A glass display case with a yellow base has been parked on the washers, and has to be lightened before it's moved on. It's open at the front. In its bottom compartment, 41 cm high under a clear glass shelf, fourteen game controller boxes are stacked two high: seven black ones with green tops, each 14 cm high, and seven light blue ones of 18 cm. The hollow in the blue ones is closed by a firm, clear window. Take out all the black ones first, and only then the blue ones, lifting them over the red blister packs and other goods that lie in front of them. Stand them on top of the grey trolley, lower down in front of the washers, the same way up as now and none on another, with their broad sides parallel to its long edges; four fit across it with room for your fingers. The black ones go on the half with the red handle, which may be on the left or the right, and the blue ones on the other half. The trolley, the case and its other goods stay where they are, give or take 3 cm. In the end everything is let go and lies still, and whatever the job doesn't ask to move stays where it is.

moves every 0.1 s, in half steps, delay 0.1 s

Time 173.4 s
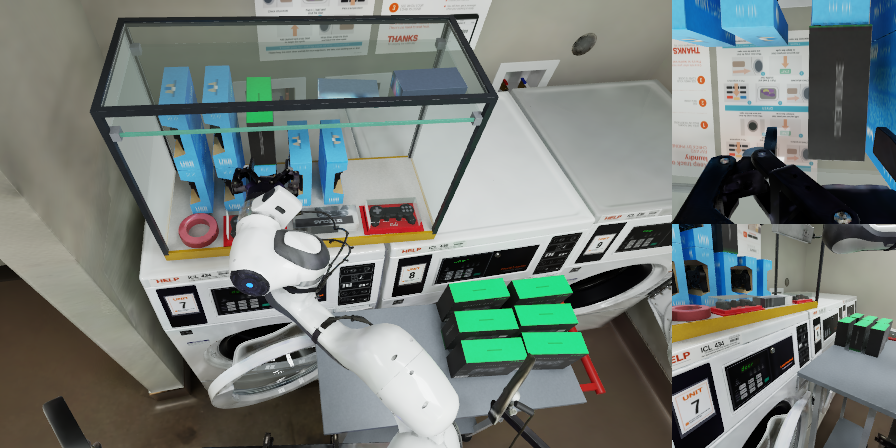C554 R469679421498516599400500498074e545696271

R466490546503480500500
R472492534503484500500
R475492529503486500500
R478494526503488500500
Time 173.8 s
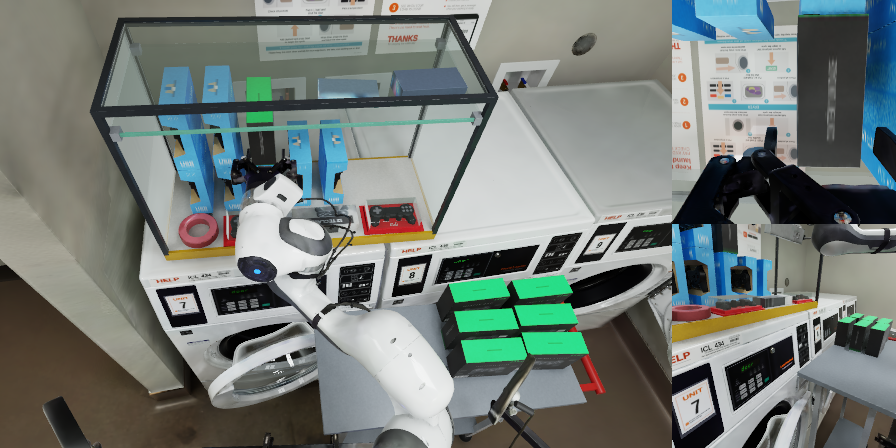C554 R467678427493515599400500493074e544697277

R479496524503488500500
R478498526503488500500
R478498526503488500500
R478498526501488499500
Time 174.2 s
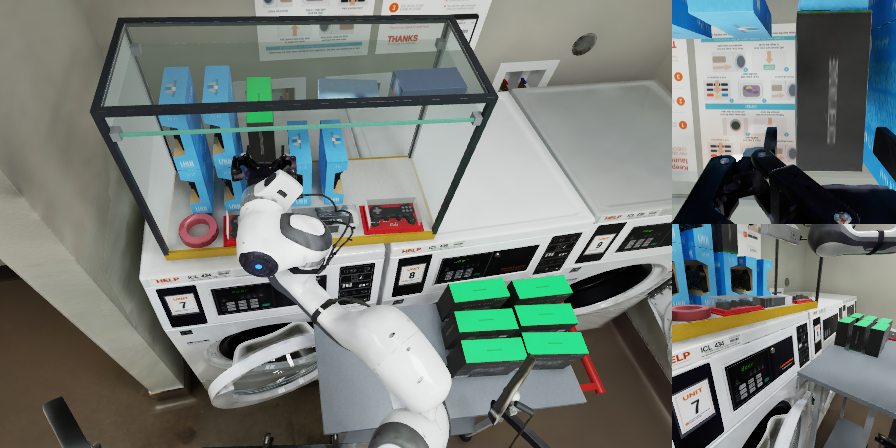C554 R466678430492515599400500492074e543698280

R479496519501488499500
R480494514503488500500
R480494509501490501500
R482496507501490501500e503512517
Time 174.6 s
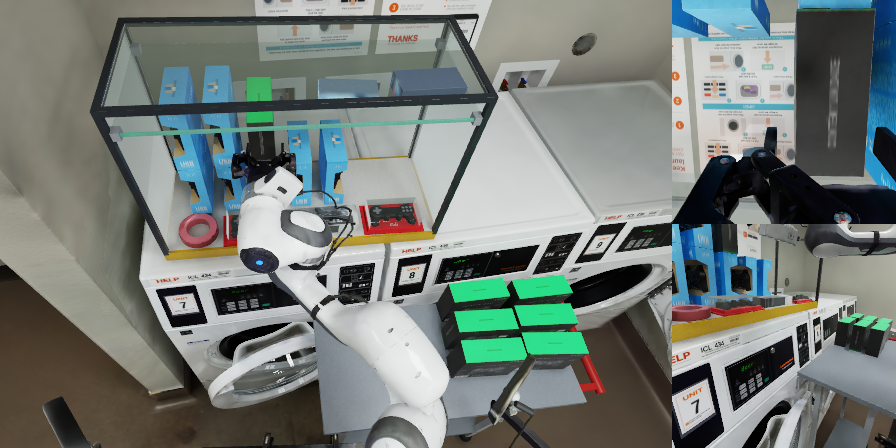C554 R466678432492515599400500492074e542698281

R482496507501490501500
R482496507501490501500
R485498507500492500500
R489498506500494500500
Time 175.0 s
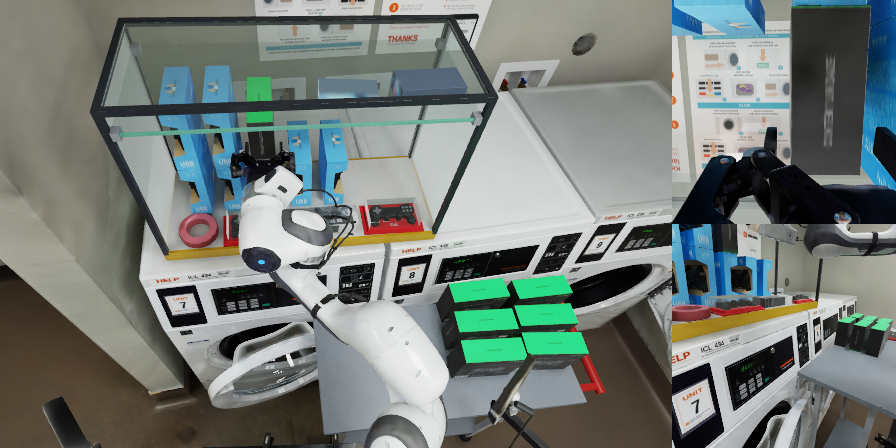C554 R465678432489514598401500489074e542699282

R493500501
hold
hold
hold
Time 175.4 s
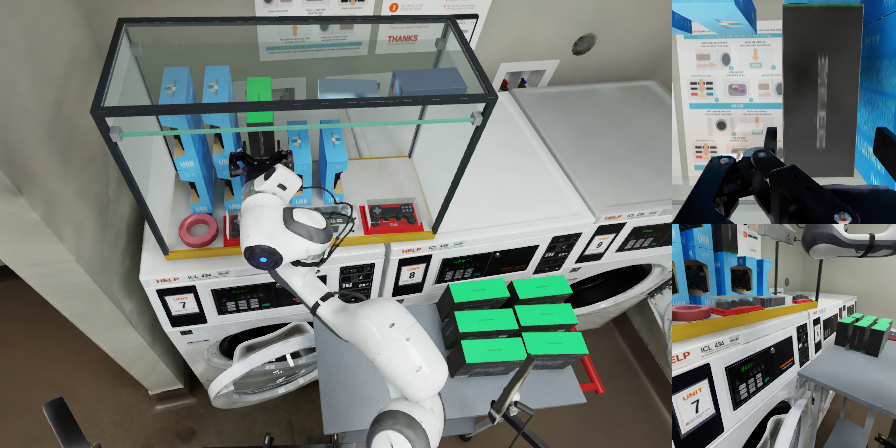C554 R463678433487514598401500487074e542700284

hold
hold
hold
hold
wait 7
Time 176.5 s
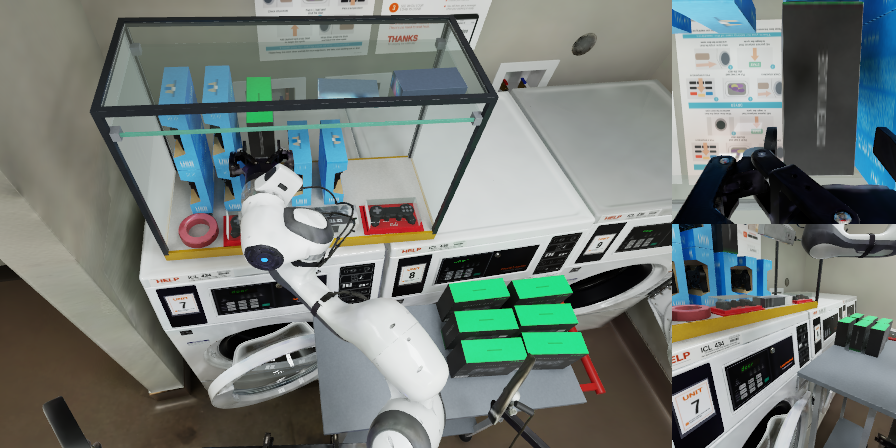C554 R463678433487514598401500487074e543700284

hold
hold
hold
hold
hold
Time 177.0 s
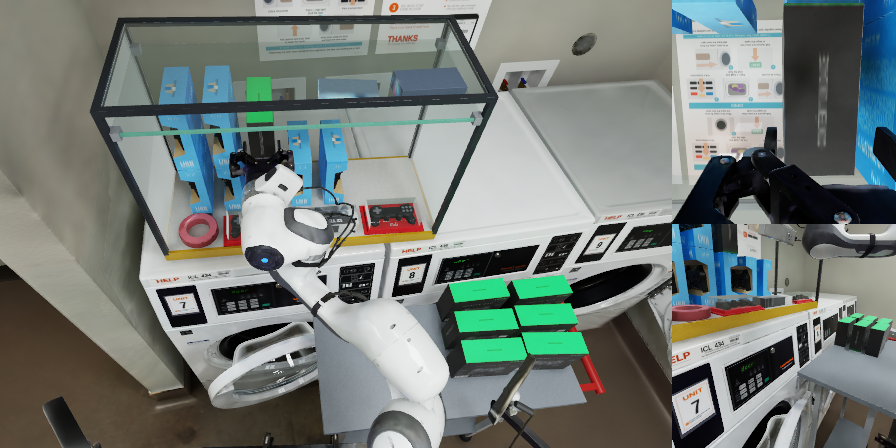C554 R463678433487514598401500487074e543700284

hold
hold
R499502510500502500511
R497506520500502500511
R497508525500502500511
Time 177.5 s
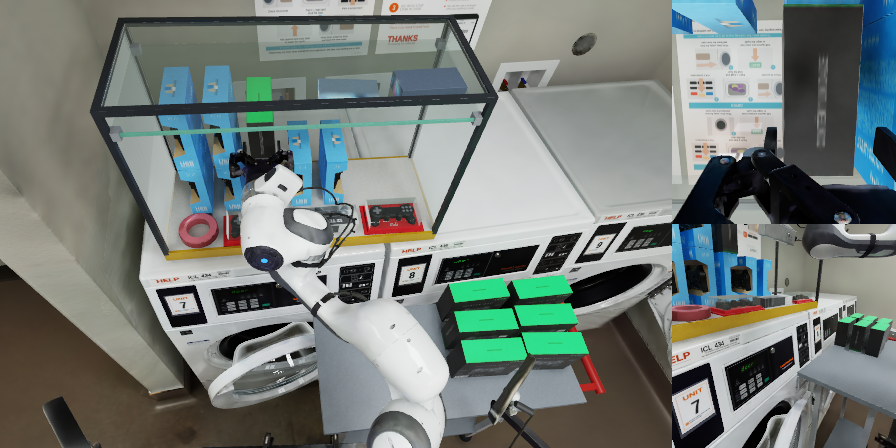C554 R463678433487514598401500487079e543700284

R496506533
R495500534
R493494535
R490492535
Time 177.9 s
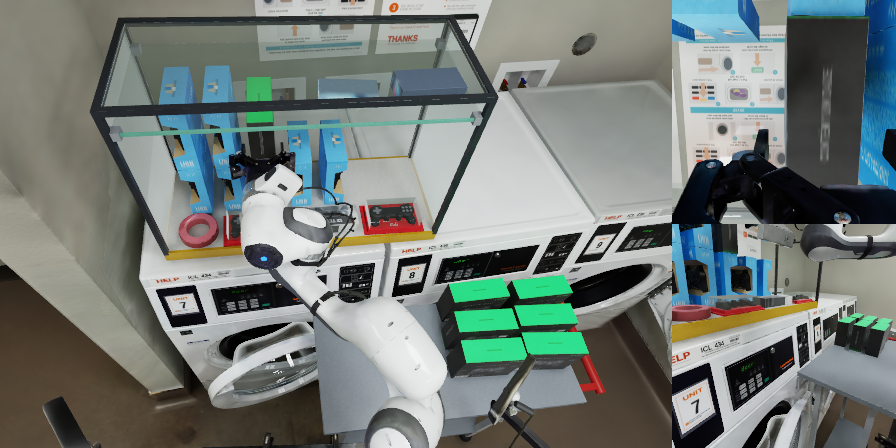C554 R464680435488515598401501487085e542700285

R492492534
R492492534
R493492535
R493492538
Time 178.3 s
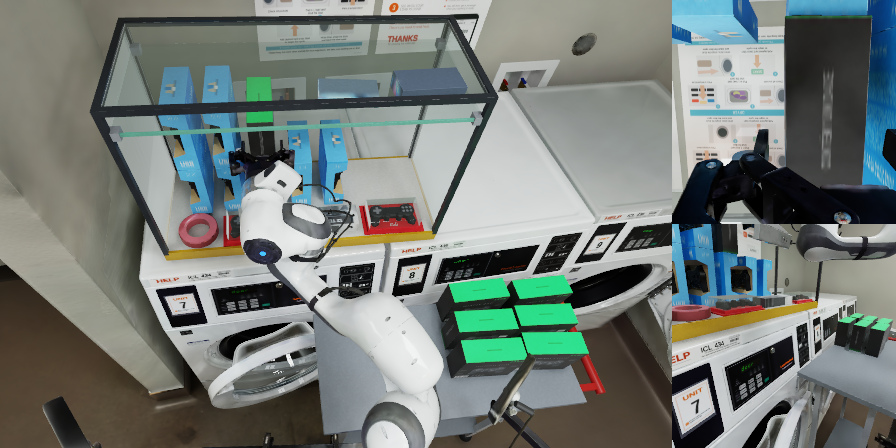C554 R463681437488516598401500488085e540701287

R492492540
R491492544
R491492544
R490492541
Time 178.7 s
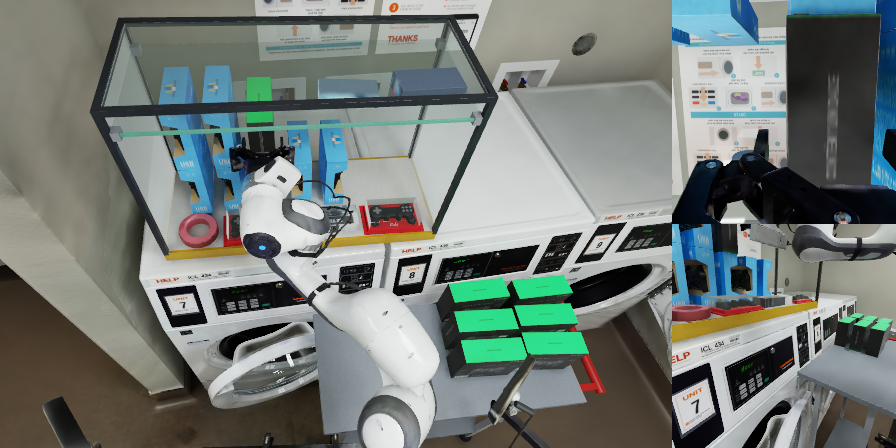C554 R463682441489516598401499489085e539701290

R490492538
R490492535
R490492533
R490492533
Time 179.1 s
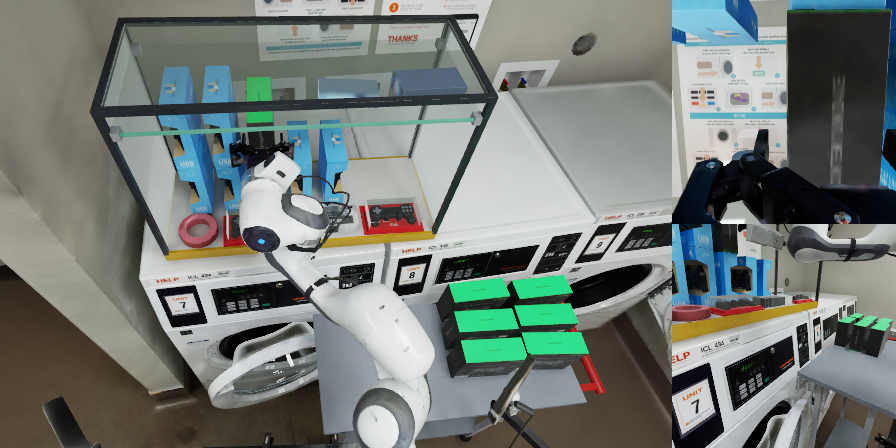C554 R462682444489516598401499489085e537702292

R490494533
R492494528504496499492
R492496523503496500492
R492496520503496500492
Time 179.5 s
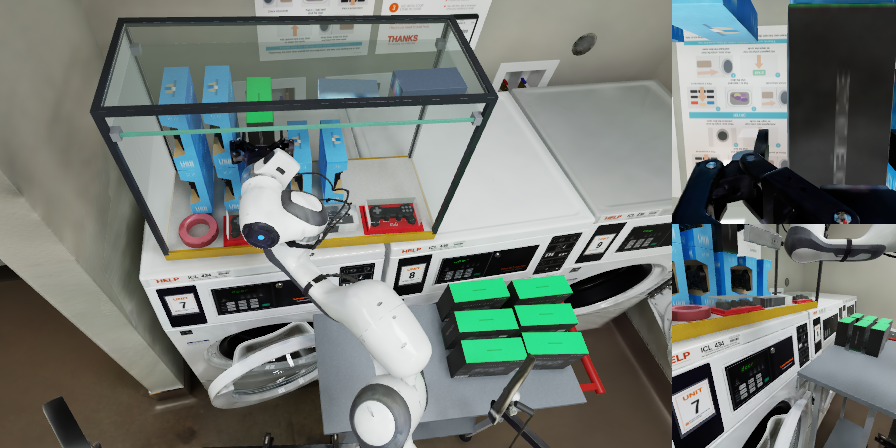C554 R462681446489516598401500489082e536702294

R492496517
R492498517
R490498516
R492498514
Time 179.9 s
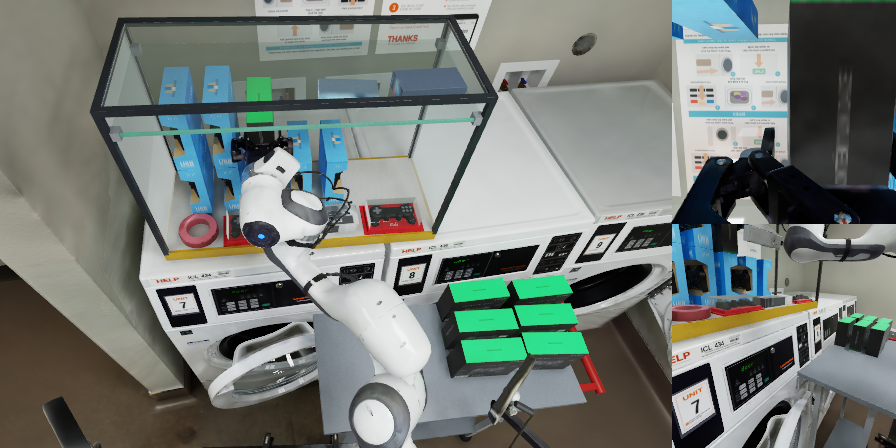C554 R462681447489515598401500489077e535702295

R494500511
R496500507
hold
R501502501501498501460
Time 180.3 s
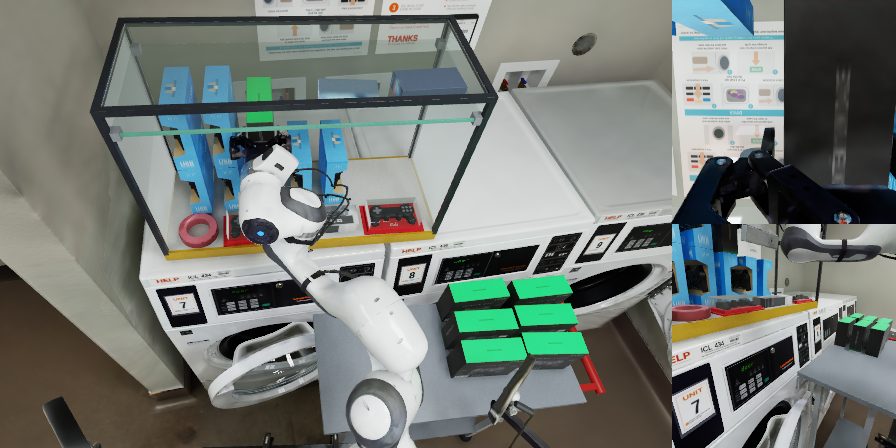C554 R461681449488515598401501488077e534703296

R501502499501498501460
R500500497501498501460
R499498496500500500460
R499498496500500500460
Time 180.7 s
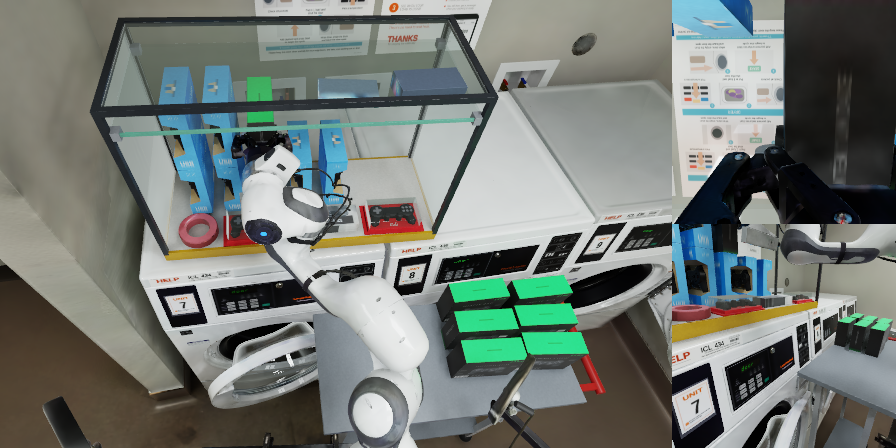C554 R461681449487514598401500487061e535704297

R499498496500500500460
R499498496500500500460
R499498496
R499498496
R499498496
hold
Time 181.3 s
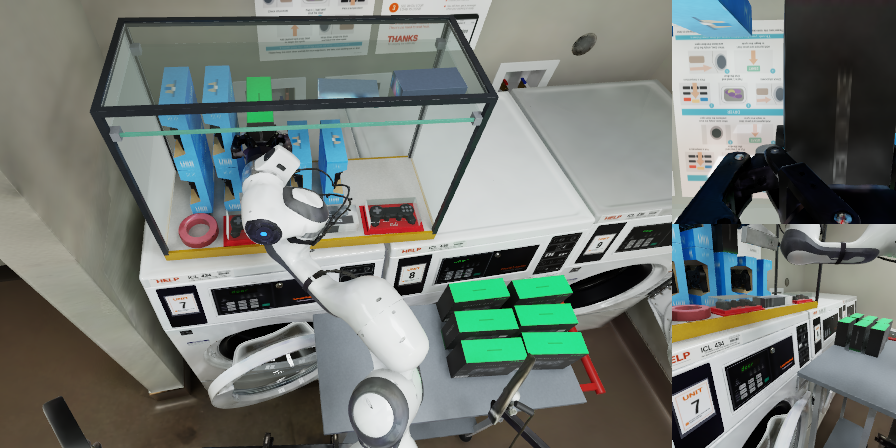C554 R461681449487514598401500487060e535704297

hold
R504500499
R504502499
R506502500
R504502499
hold
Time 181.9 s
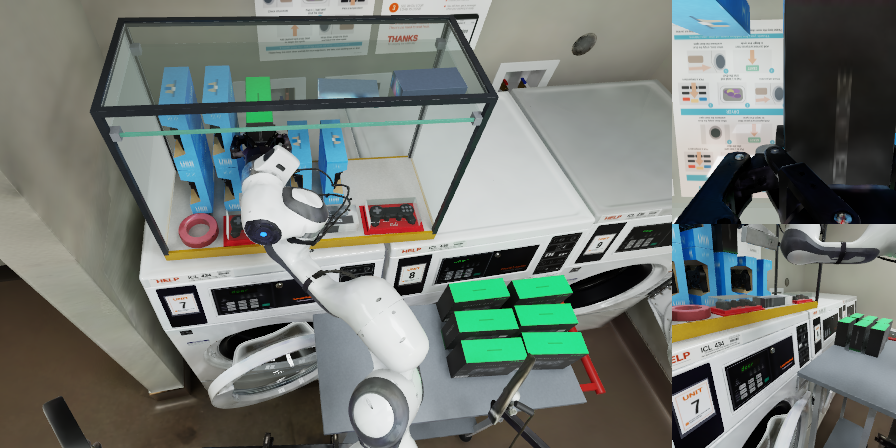C554 R461681449487514598401500487060e535704297

hold
hold
hold
hold
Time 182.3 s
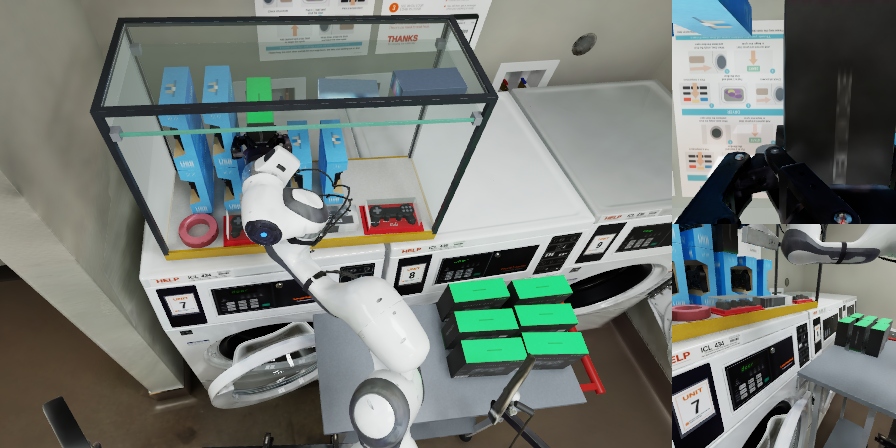C554 R461681448487514598401500487060e535704297

hold
R500490497
R501480493
R504478476
R507480459
R509488433
R513496415
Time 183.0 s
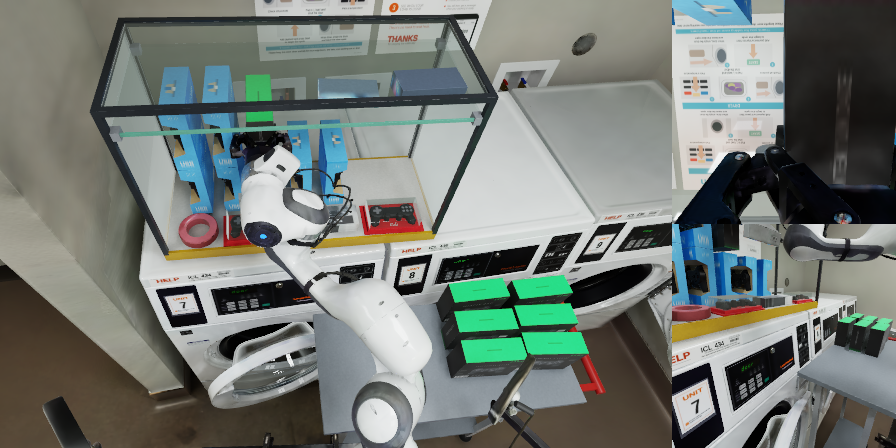C554 R462677445487512598401500487060e537703294

R512506422
R513514418494506503490
R512520416493508501490
R510522409493508501490
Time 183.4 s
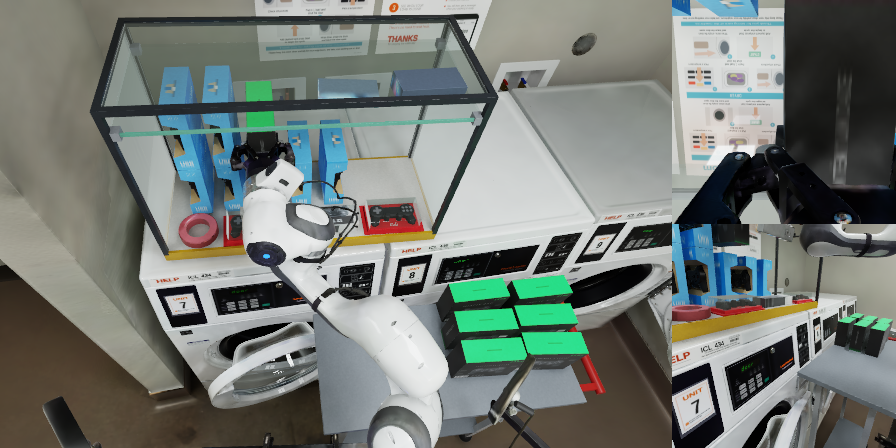C554 R464674433487511598401501486060e543701285

R508524426493508501490
R511530426492512503490
R516536426492514506490
R518538419492518506490
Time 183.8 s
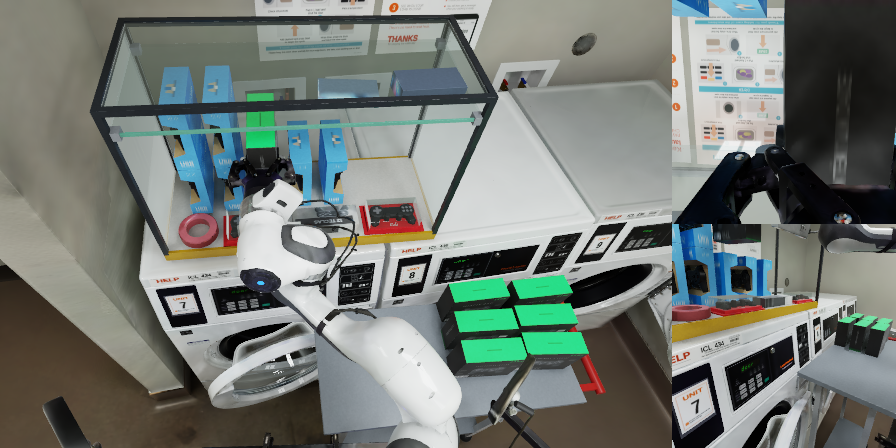C554 R466673420490510599401502490060e547699274

R514538440492514506490
R521546439492520506490
R528554438492528506490
R526552450492526506490
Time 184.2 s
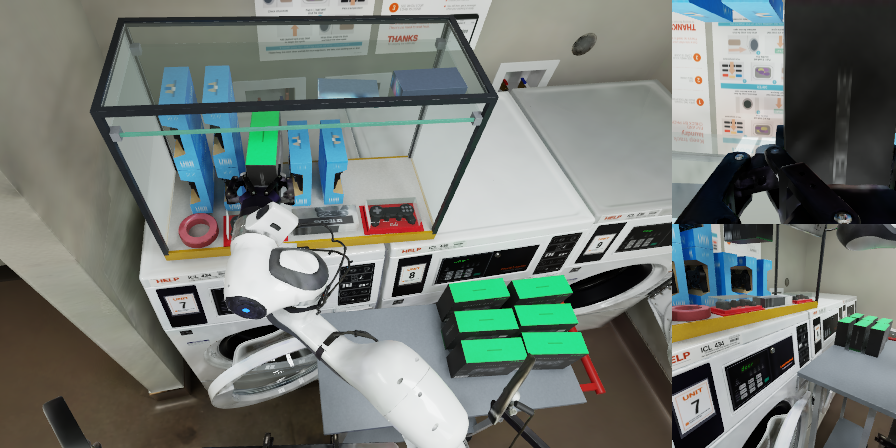C554 R468674409499509600400502499060e549697263

R532560447492532506490
R542568446492538506490
R539568457490534507490
R543576456490536507490
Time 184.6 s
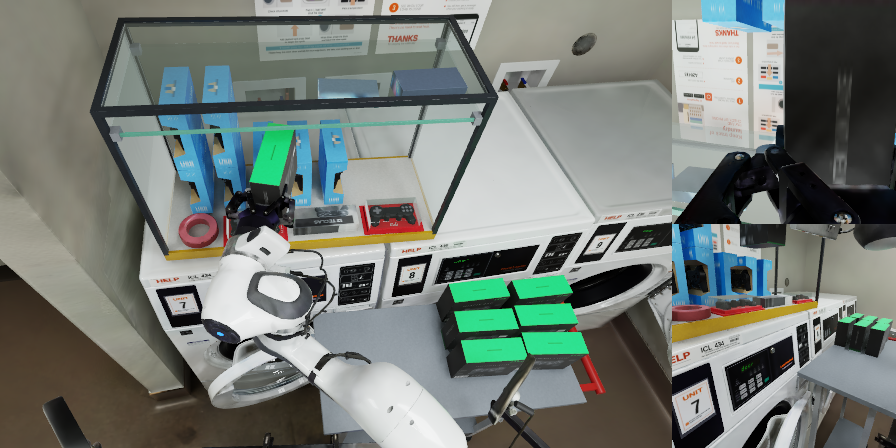C554 R473677399515509598401502515060e549695255

R548582457493538507490
R551582460493538507490
R552588458492538506490
R555590458492538506490
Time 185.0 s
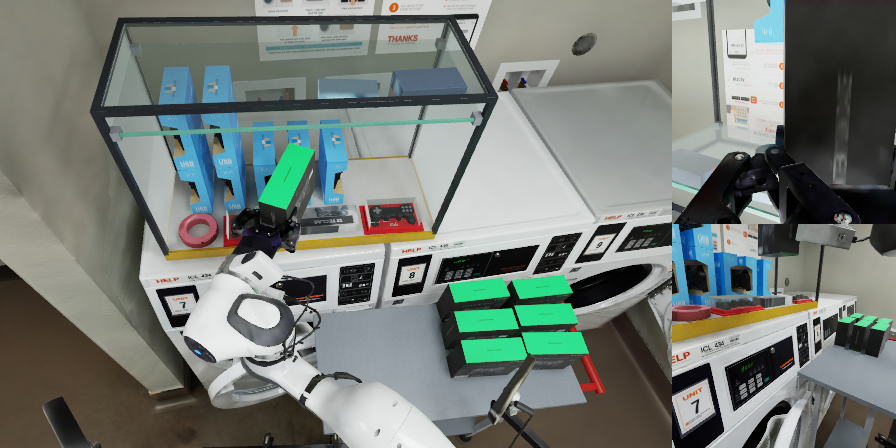C554 R480684390532509594405501532060e548694249

R558592458492538506490
R545580471492530506490
R545580471492528506490e466474475
R548582468492530506490e466474475
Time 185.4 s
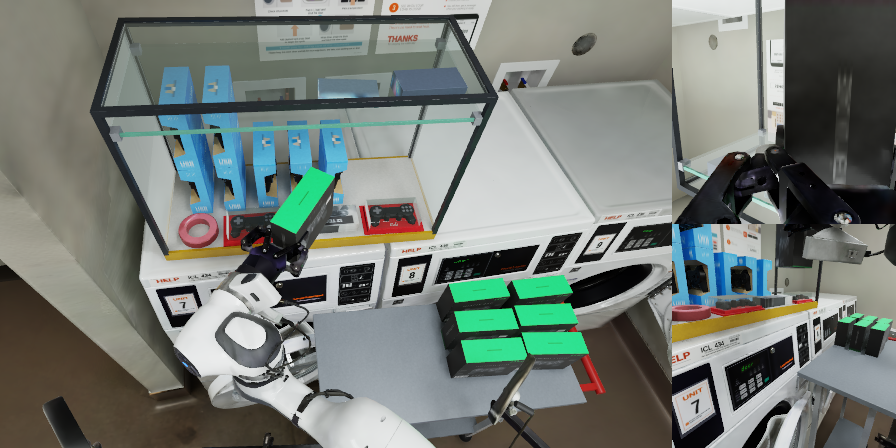C554 R487692382546510588412500547060e547693245

R555588461492534506490
R546580470492530506490
R546582470492530506490
R549584467492530506490
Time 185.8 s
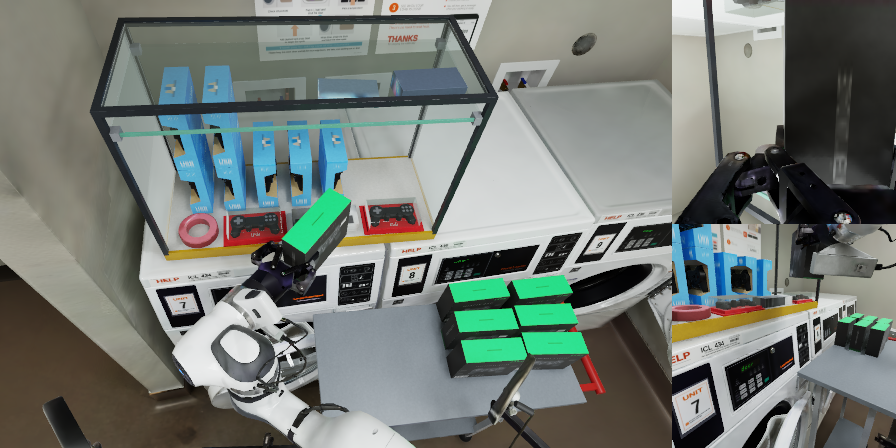C554 R494699374557511581418500558060e546692240

R555588461492534506490
R545578468493528504490
R545580466493528504490
R549582461492530506490
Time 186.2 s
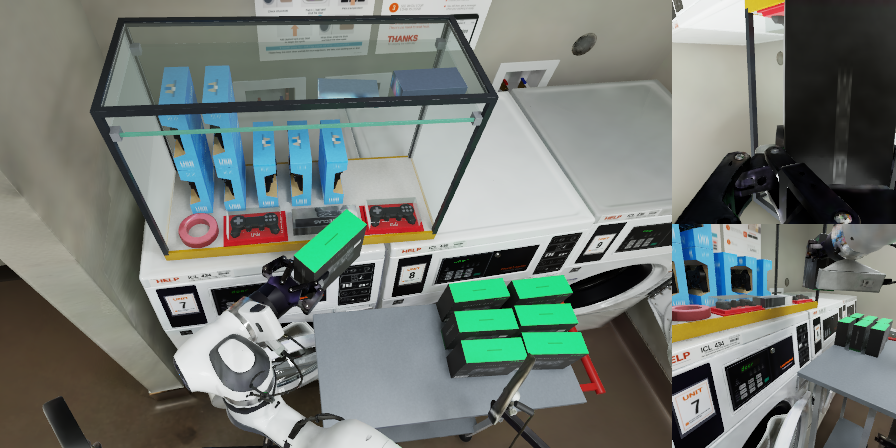C554 R500707367567512574426499567060e545692238

R556588454492534506490
R546576464493528504490
R546576461493528504490
R549580459492530506490
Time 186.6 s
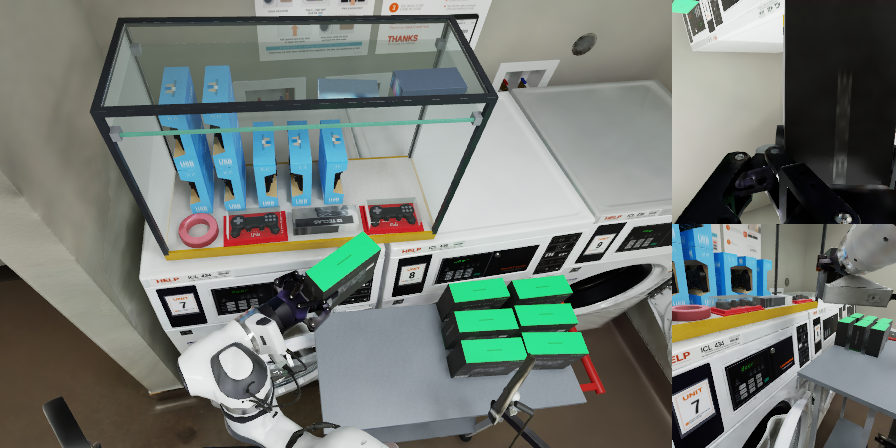C554 R507714360575514565435499576060e544692236

R555584450492532506490
R545574460492528506490
R546574459493528504490
R549578453493530507490
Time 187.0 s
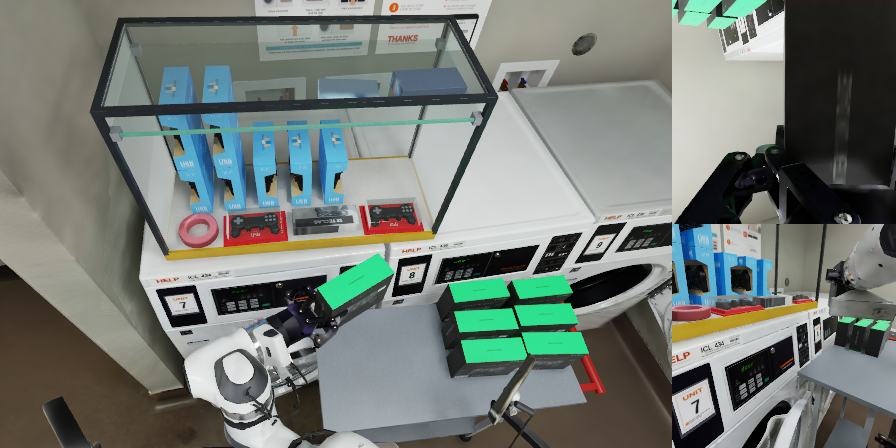C554 R514722353581516556444499583060e544692234

R555582447493532507490
R546574456493528504490
R548574454493528504490
R552578453492530506490
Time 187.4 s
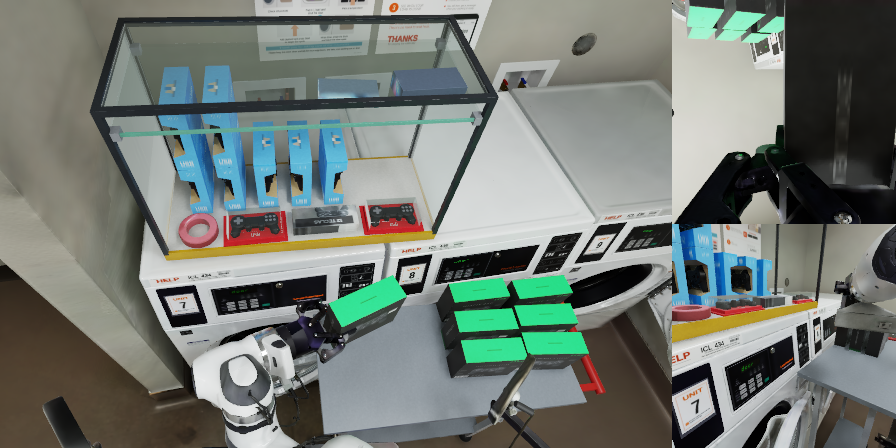C554 R520730346587518546453498588060e543692233

R559584446493532507490
R550574454493528507490
R553576454493530507490
R556580451493530507490e473480504
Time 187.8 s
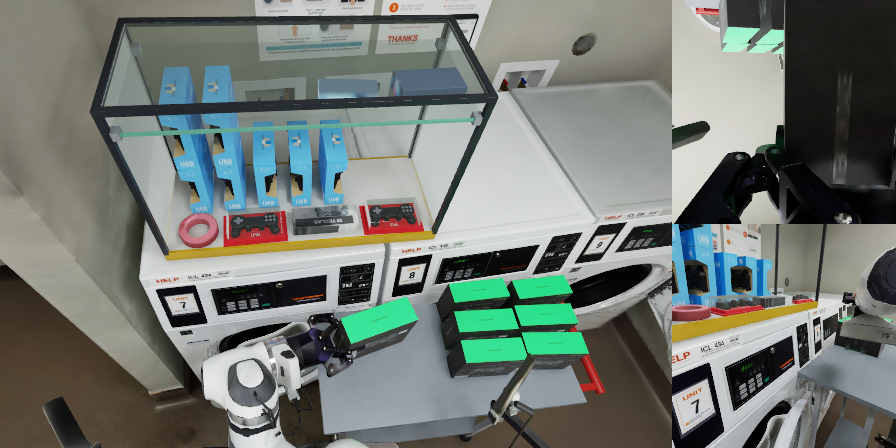C554 R527737339591520537463498593060e542692231

R562586448493534507490
R553576454492530506490
R556576454493530504490
R559578454493530504490
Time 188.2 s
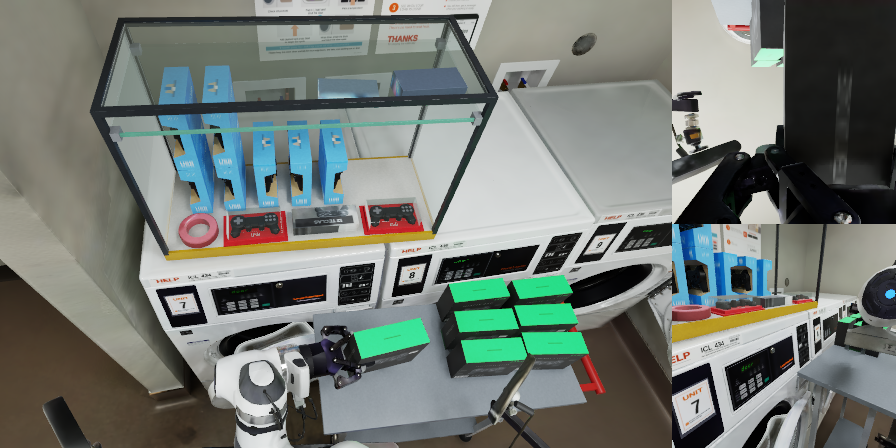C554 R534745333594523527473498596060e542692229

R566584450493532504490
R556574457493530504490
R560574458493528504490
R566574461494528503490
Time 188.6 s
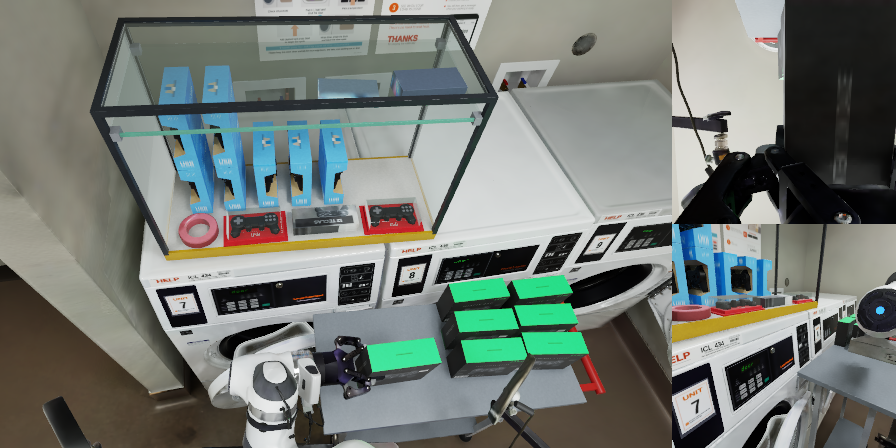C554 R542754327595525517483498599060e541692228

R575578461494528503490
R566568470496524501490
R572564475496520499490
R578562478497518497490
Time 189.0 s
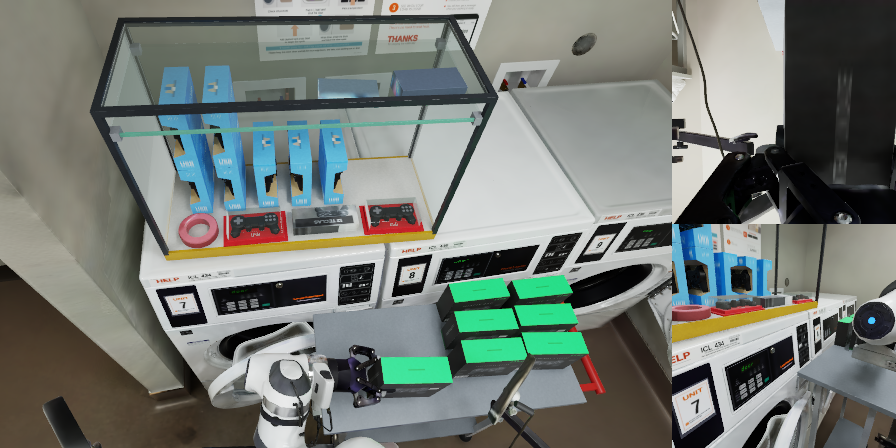C554 R550762322596527507493499600060e540691227

R587564477497518497490
R596562476496518496490
R602556476496516496490
R590546479497514494490
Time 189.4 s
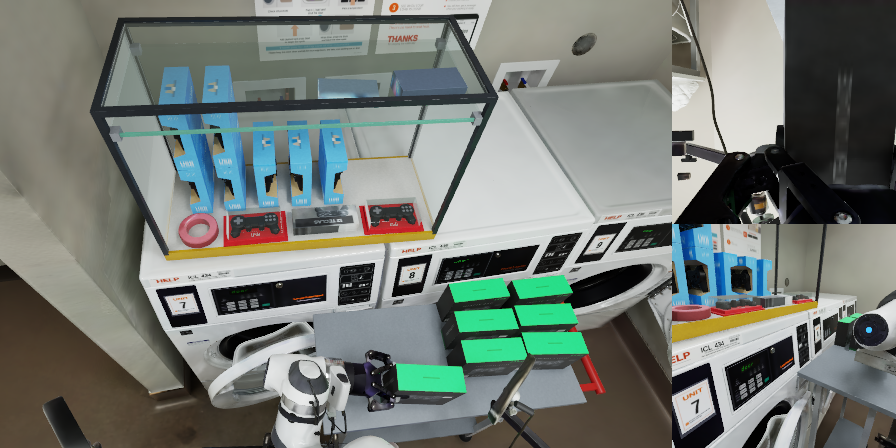C554 R561768321596526502499499600060e538690226

R590540482497510494490
R566530484497508494490e455468517
R573528485497506494490
R580526487496506493490
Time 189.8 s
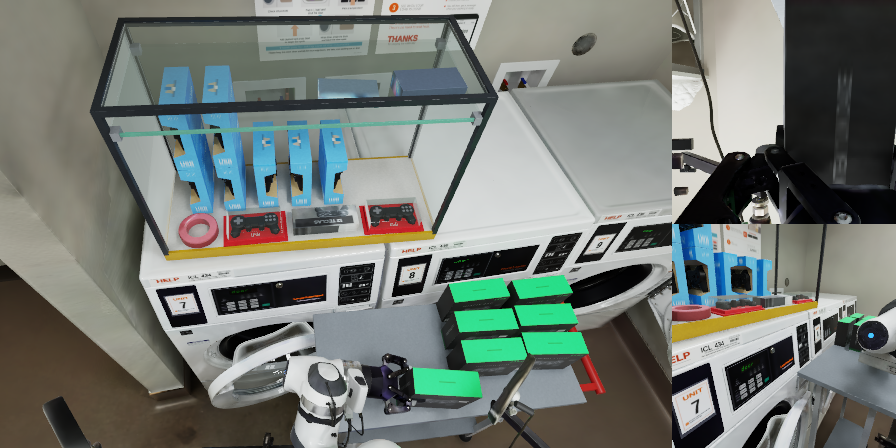C554 R571772320597525500500498600060e536689225

R590526488494504492490
R593526485494504492490
R593522488496504493490
R590520491496504493490
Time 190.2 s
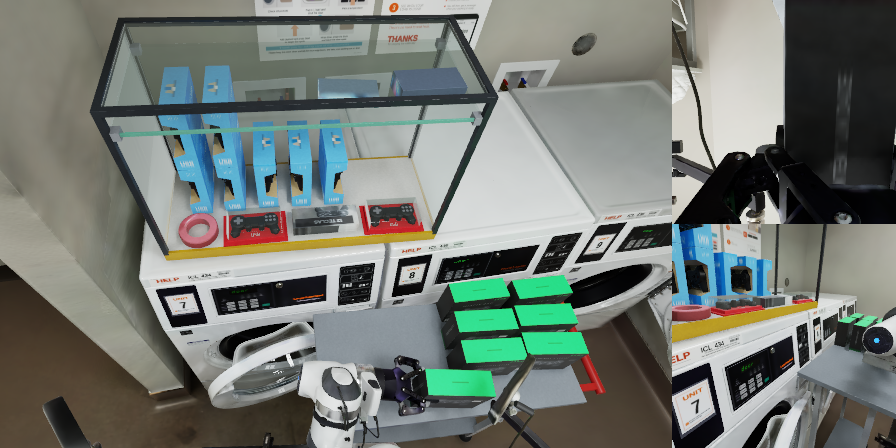C554 R581773320598521502498498600060e533688224

R588520491494502494490
R588518491494502494490
R588518491494502494490e468470541
R586518489494504494490e468468550
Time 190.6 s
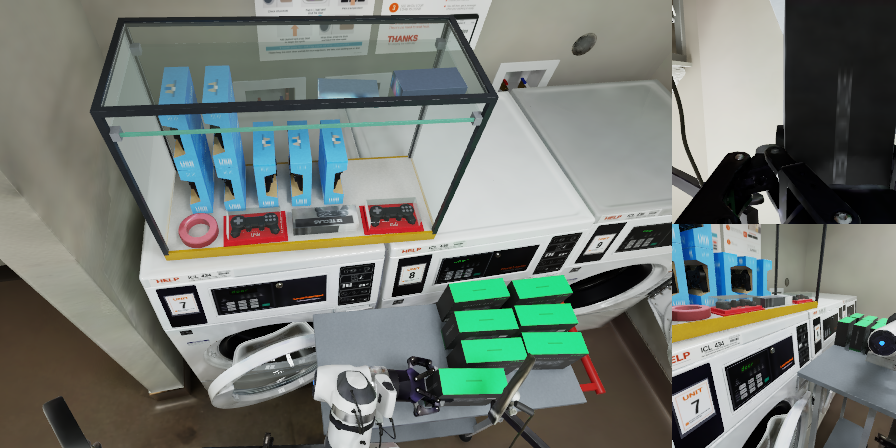C554 R590774321598518505495498600060e532687224

R585518491494504494490
R583518492496504493490
R581518492499504493490
R568516488497504494490
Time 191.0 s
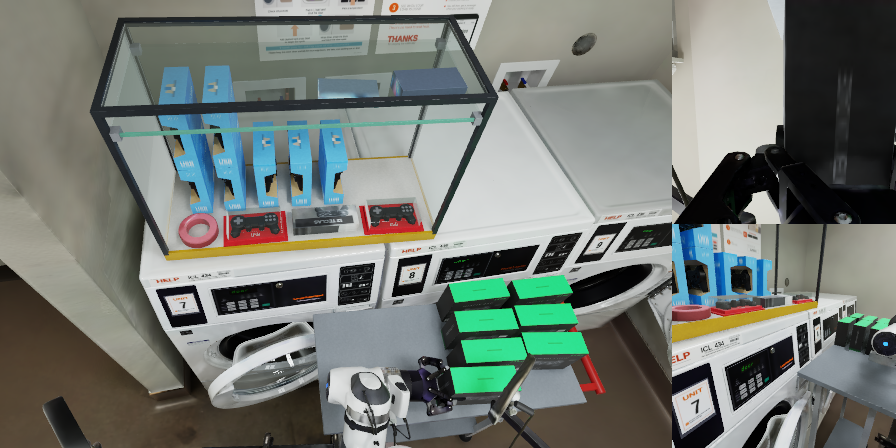C554 R598775322598517507493499600060e530685226

R561516490499506496490
R556516491499506496490
R555518492499506496490
R554516491499506496490
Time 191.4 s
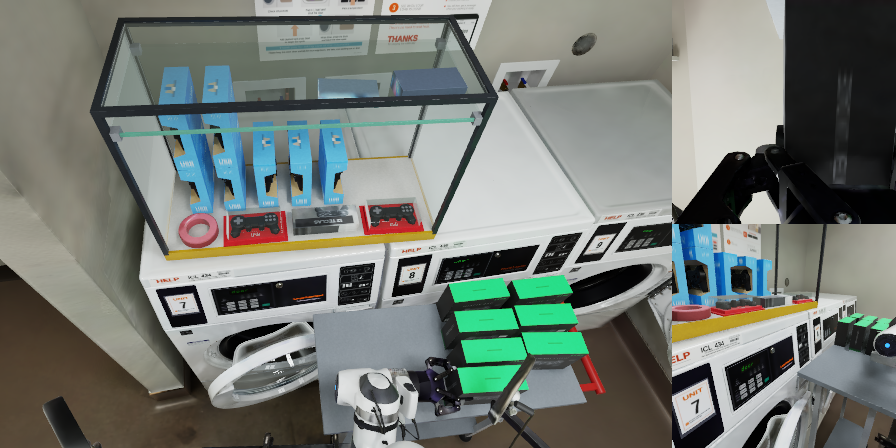C554 R602777323598516508492500600060e529684229

R552514490499506496490
R551512488500506494490e475476565
R551512488500506494490e474478567
R549512487500506494490
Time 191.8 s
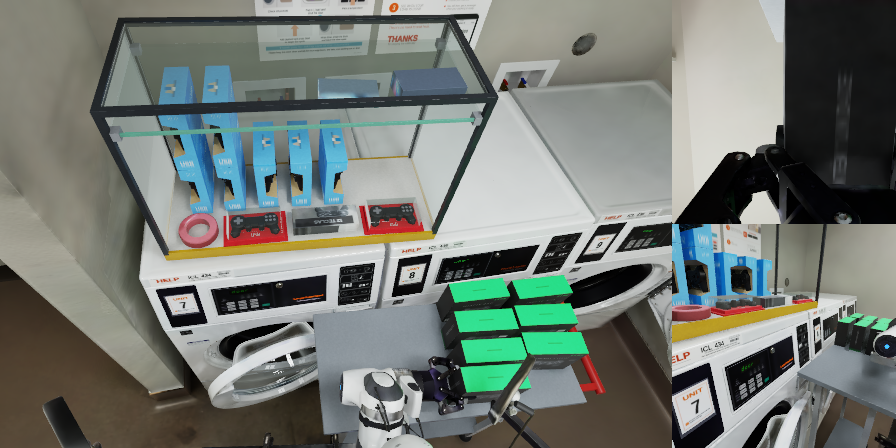C554 R605778324598516509491499600060e529683233

R545506485497506494490
R541502484497508494490
R537500483500508494490
R535500481501508496490
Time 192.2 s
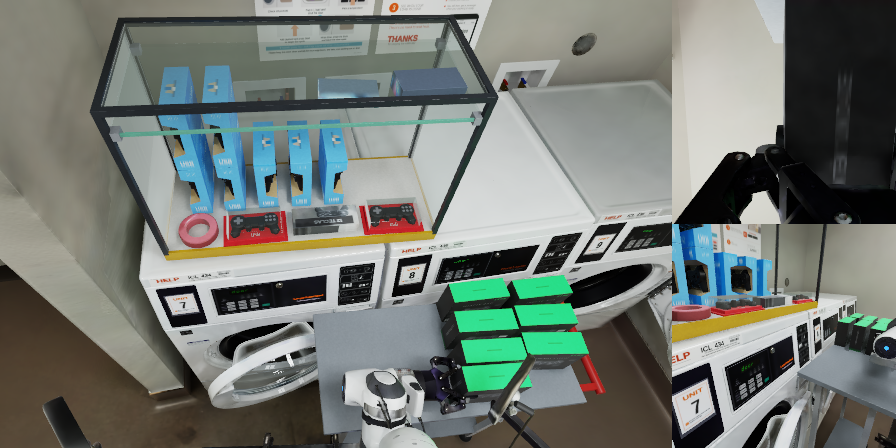C554 R607779325598516510490500600060e528682237

R535502478500508497490
R535502478500508497490
R532500481499508496490
R523498488499506496490
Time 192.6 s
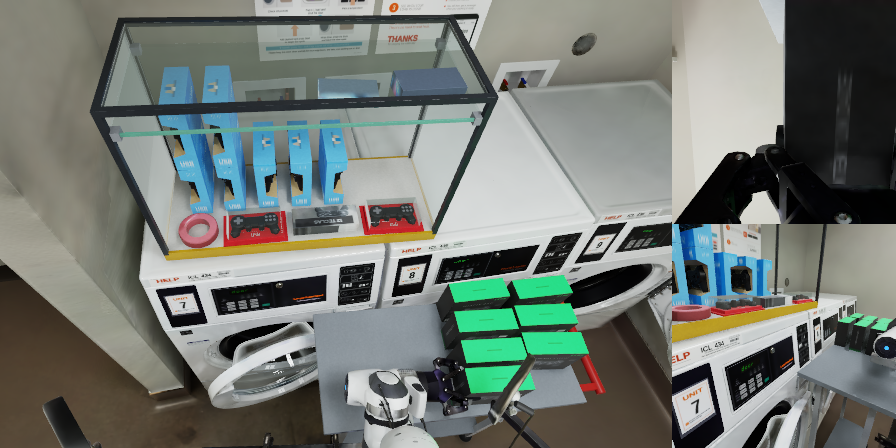C554 R609780323598515508492500600060e527681238

R508498497
hold
R496502499
R497504494
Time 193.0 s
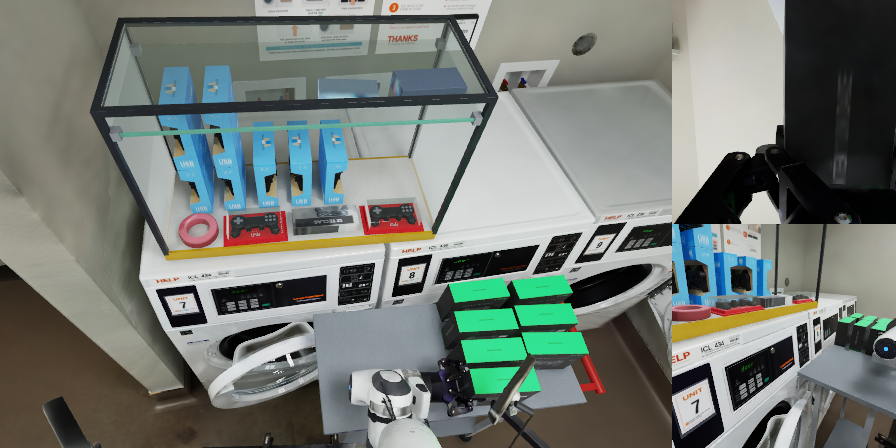C554 R611779323599513507493500600060e525680242

R497504492
R499504493
R497504494
R497502497
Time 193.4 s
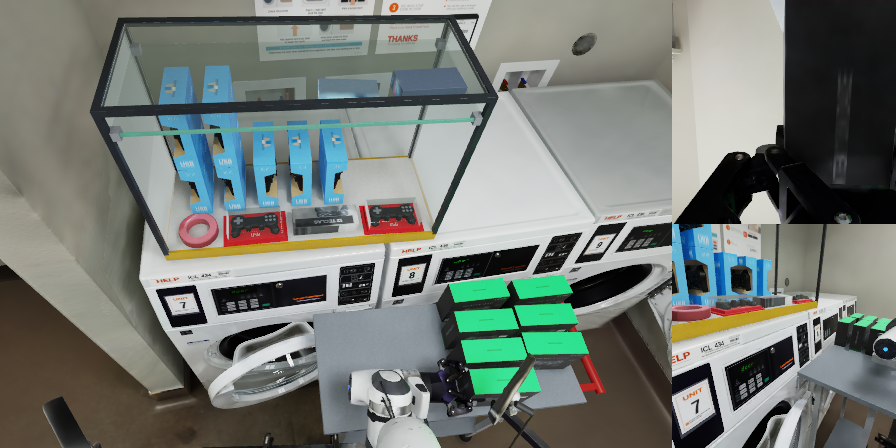C554 R611779323599513506494501600060e525680243

hold
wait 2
R500510500
R504518499
R504518499
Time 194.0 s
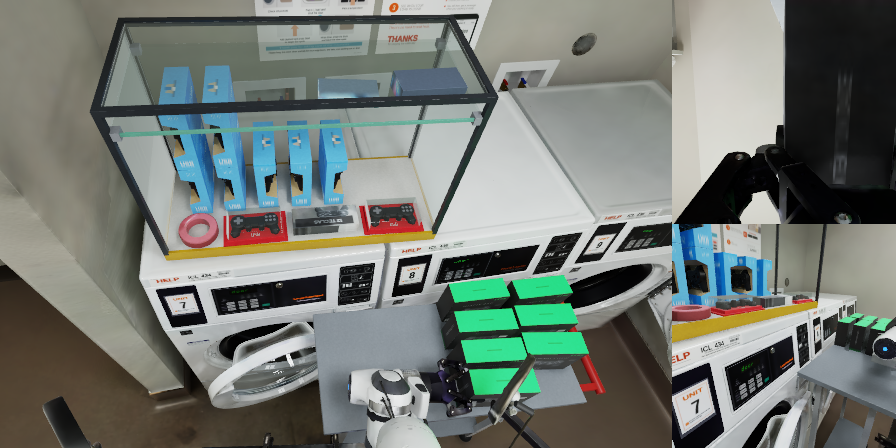C554 R611780323599513506494501600060e525680243

R504520501e513506513
R507518504e516506515
R509518506
R509510506
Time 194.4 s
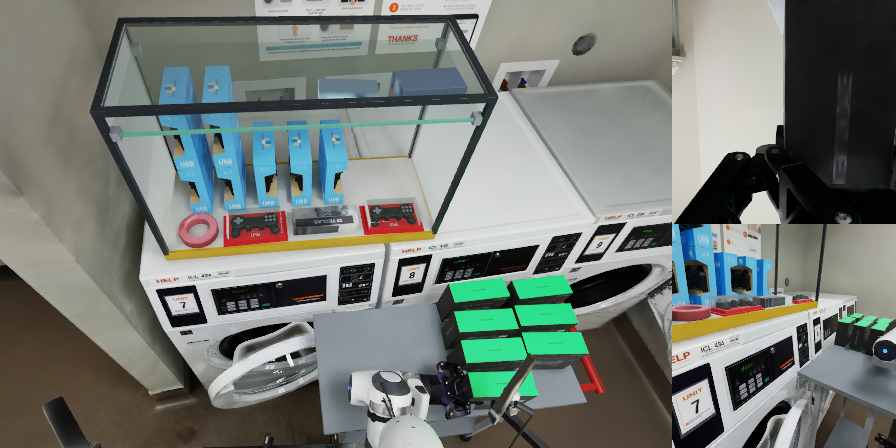C554 R611784322599516505495501600060e527681244

R510506507
R509510506e525512503
R507508504e527512496
R507508504
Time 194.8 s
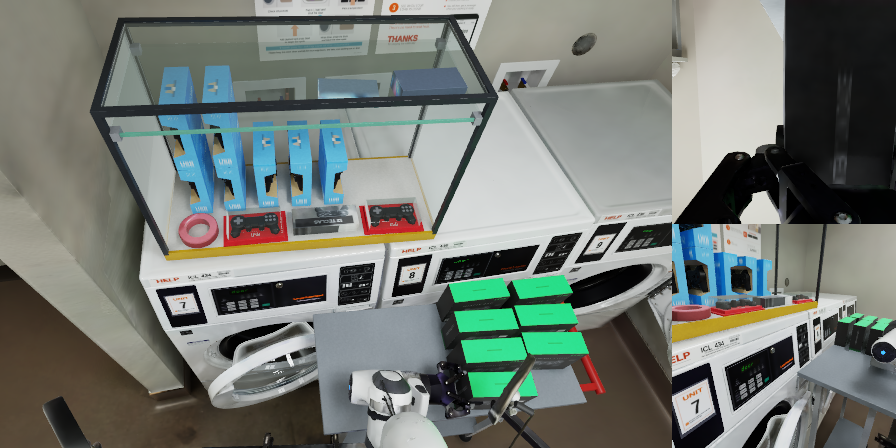C554 R612785322599515504496501600060e528681246

R506506503
R506506503
R506504503
R506504503
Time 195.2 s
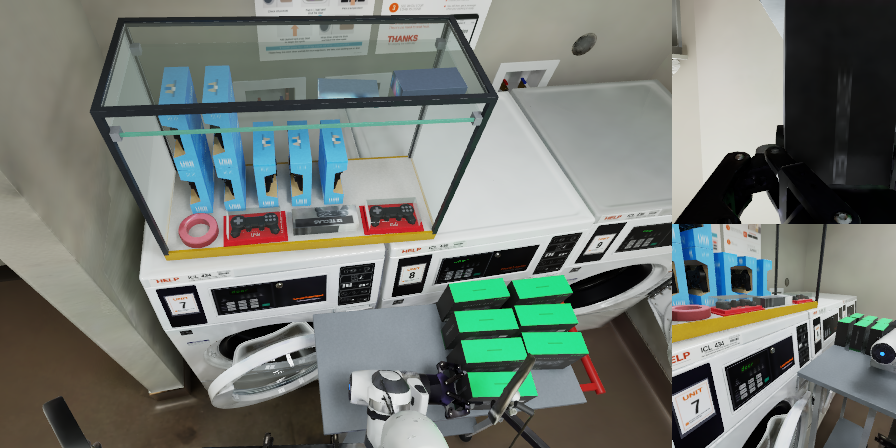C554 R612785322599514504496502600060e529682246

R504504504
R501504504
R499502504
R497502503
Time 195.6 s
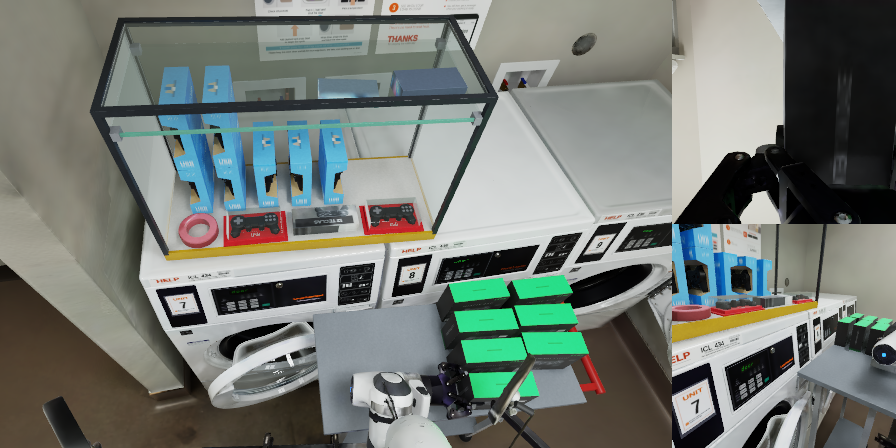C554 R613786322599514505495500600060e531683245

R497502503
R497502503
R497502503
R497502503
R497500503
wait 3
R499500501500498500514
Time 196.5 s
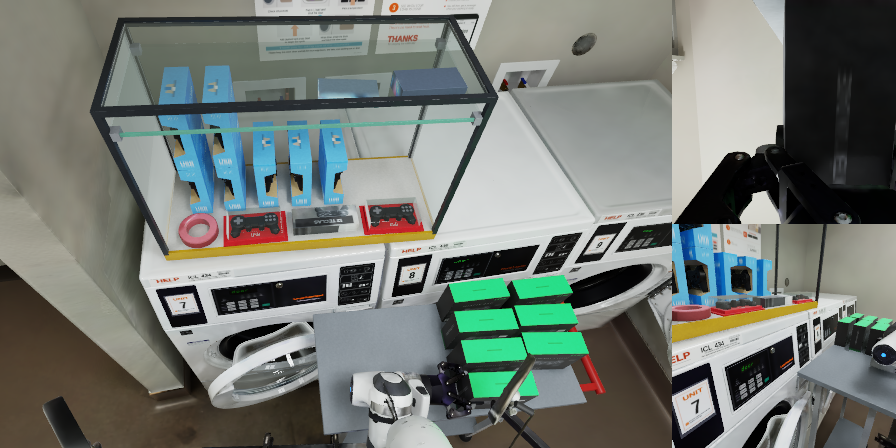C554 R613786323599514505495500600060e532683245

R499500501500498500514
R499500499500498500514
R500500497500500500511
R501496493
